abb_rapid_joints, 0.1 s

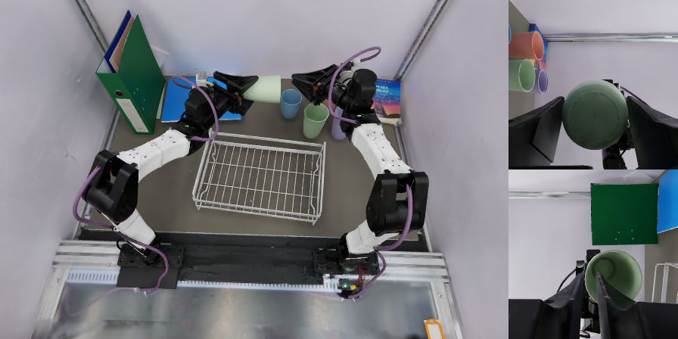R joints 5 89 69 17 -40 87, 437 -127 350, 70 71 -4, -2 -4 -100, 15. L joints -30 94 65 28 4 -90, 431 -1 316, 82 -56 -3, 2 -2 100, 67. Camera -191 -28 970, 47 2 -88, 3 -100 0
T_ROB_R: MoveAbsJ [5.3,88.7,69.0,17.4,-40.0,86.7], vmax, fine, tool0;
T_ROB_R: g_MoveTo 15.0;
T_ROB_L: MoveAbsJ [-30.4,94.3,65.2,28.2,4.1,-89.7], vmax, fine, tool0;
T_ROB_L: g_MoveTo 67.5;

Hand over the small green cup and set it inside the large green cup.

T_ROB_R: MoveAbsJ [5.7,89.2,69.2,17.7,-39.6,86.9], vmax, fine, tool0;
T_ROB_R: g_MoveTo 14.6;
T_ROB_L: MoveAbsJ [-30.2,94.7,65.0,28.8,4.4,-89.7], vmax, fine, tool0;
T_ROB_L: g_MoveTo 27.2;
